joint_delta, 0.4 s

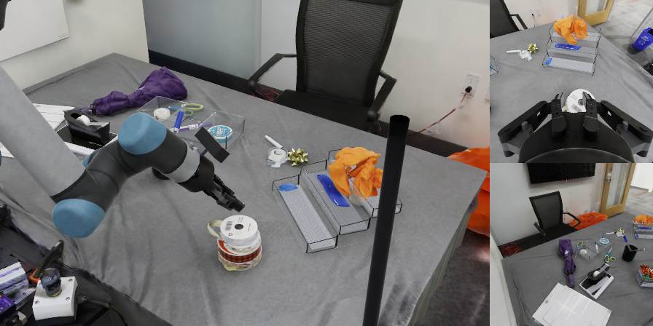R joints -244 -69 129 -183 -67 -31, 451 -404 148, 58 -28 -77, -44 -90 0, 42. Camera -243 -936 837, 67 48 -56, 58 -81 0

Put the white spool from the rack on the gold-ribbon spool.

R500376461660501500543
